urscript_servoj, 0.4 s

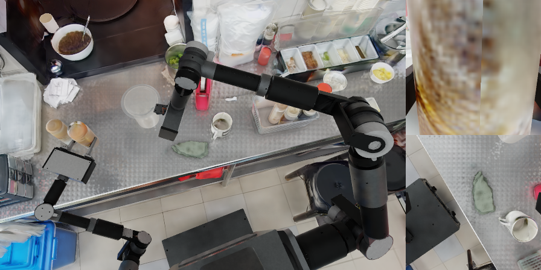R joints 47 98 -26 -55 144 81 0, 545 3 395, 17 18 -97, 81 -58 3, 82. L joints 51 107 48 106 137 94 -116, 692 318 189, 78 -62 -9, 63 78 8, 60. Torso joints 492. Base. Camera 199 28 1157, 33 -13 -93, -35 -94 0
servoj([0.8241, 1.7179, -0.4616, -0.9594, 2.5110, 1.4132, -0.0077]) # right
rq_move(0) # right
servoj([0.8872, 1.8678, 0.8457, 1.8480, 2.3876, 1.6461, -2.0232]) # left
rq_move(68) # left
set_torso([0.492])
set_base([0.000, 0.000, 0.0000])

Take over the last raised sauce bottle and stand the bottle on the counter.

servoj([0.9337, 1.8700, 0.5458, 1.8294, 2.4301, 1.5842, -1.8660]) # left
rq_move(195) # left
set_base([0.000, 0.000, 0.0001])
